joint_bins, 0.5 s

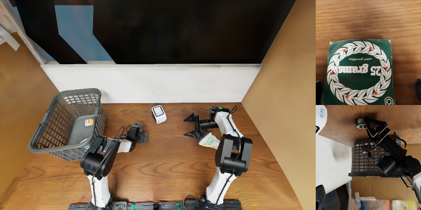R joints -14 112 92 -78 -62 81, 375 -182 209, 14 87 -47, -99 16 0, 95. L joints -19 113 50 17 -5 -6, 433 120 22, 68 -13 -72, -19 -98 0, 90. Camera -40 -1 871, 67 -2 -74, -2 -100 1

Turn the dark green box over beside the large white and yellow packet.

128 128 128 128 128 128 251 129 139 135 132 128 128 236
